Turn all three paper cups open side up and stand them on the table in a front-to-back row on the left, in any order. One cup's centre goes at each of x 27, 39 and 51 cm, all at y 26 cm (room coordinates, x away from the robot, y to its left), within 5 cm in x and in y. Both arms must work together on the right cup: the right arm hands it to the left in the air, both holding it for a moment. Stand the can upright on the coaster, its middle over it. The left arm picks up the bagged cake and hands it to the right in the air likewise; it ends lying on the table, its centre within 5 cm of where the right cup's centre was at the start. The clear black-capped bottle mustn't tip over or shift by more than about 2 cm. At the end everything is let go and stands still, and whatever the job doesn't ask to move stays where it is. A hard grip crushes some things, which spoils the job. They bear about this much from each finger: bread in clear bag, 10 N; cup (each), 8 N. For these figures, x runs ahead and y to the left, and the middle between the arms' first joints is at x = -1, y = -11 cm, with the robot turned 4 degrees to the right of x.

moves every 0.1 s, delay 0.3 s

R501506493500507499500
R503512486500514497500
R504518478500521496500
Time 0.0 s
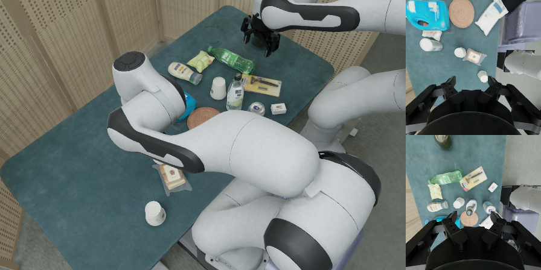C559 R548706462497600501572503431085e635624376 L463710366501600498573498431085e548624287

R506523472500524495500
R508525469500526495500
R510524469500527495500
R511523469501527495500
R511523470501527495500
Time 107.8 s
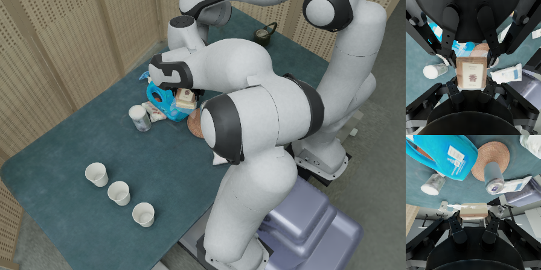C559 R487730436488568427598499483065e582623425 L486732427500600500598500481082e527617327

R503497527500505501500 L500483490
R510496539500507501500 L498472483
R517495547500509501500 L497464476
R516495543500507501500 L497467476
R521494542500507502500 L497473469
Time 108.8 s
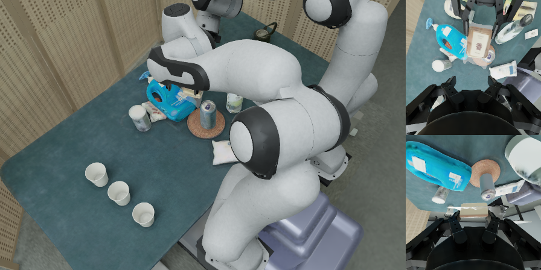C559 R496730453479567429595496468065e585623428 L483717419500600501598500482085e540618320

R531496537502506503500 L499498463
R527496530502504503500 L499499469
R529497531502504502500 L500499472
R530499532502505502500 L501499474
R533500535502505502500 L502500475
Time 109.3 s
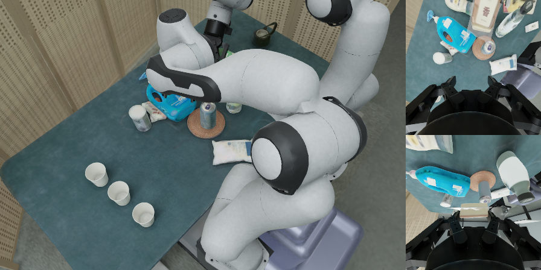C559 R504729465472567431591497460065e588623429 L481715410499600501598501482085e547620315

R535510536503505501500 L503501479
R536519534504504501500 L503502484
R529521526505502500500 L504503488
R522533518507500498500 L505504490
R517544513510498496500 L505504490
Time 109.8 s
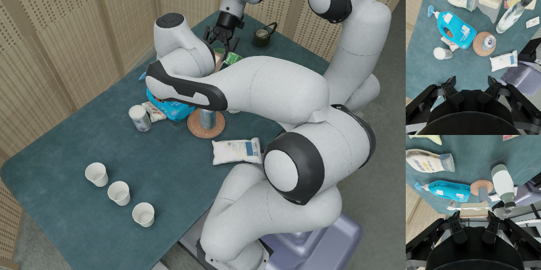C559 R513729476465567434587498451065e591623431 L480713405499600501598501482085e551621312

R514550509511496495500 L505504490
R511555506511495495500 L503503492
R509556503511495495500 L502502494
R507552502511495495500 L501500497
R506551502511495495500
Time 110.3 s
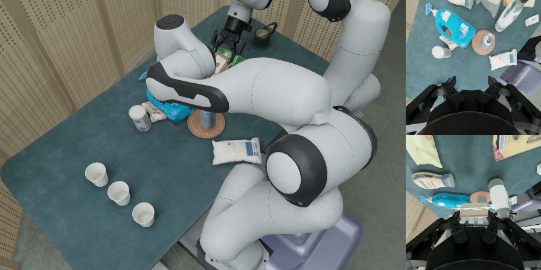C559 R519742480465573441585498447065e591624433 L481714403500600499598500481085e552621311

R506549503511495495500
R506549505511495495500
R505549506510495496500
R505546507510495496500
R504544508509495496500
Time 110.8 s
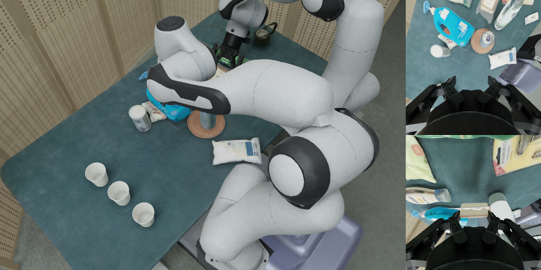C559 R520759479470581449585498447065e587626437 L481714402500600499598500480085e553622311

R503536508507495497500
R503529507506495498500
R502523507504495499500
R502519507504495500500
R502517507503495500500
